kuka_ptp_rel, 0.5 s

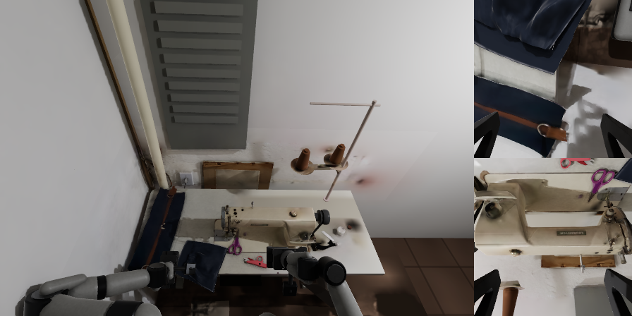R joints 48 80 113 -138 24 -67 -92, 282 -247 348, 58 1 -81, -1 100 1, 89. L joints -65 74 -93 -141 2 57 -24, 301 184 130, 30 2 -95, -95 0 -30, 89. Camera -100 -53 1207, 71 -3 -71, 0 -100 3

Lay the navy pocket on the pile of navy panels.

R: PTP_REL {A1 -6.11, A2 0.23, A3 -11.37, A4 0.42, A5 -5.59, A6 2.30, A7 2.77}
L: PTP_REL {A1 -0.05, A2 -0.17, A3 0.10, A4 -0.11, A5 0.13, A6 0.27, A7 -0.04}
